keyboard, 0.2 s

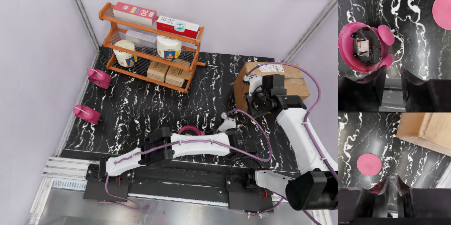R 365 711 375, -1 86 52, 94 -17 28, 9. L 186 796 251, -9 81 58, 94 26 -22, 28. Camera 882, 1 89 45, 100 -1 0

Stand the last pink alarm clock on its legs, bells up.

R> a1 x9 L> d3 f5 s1 e1
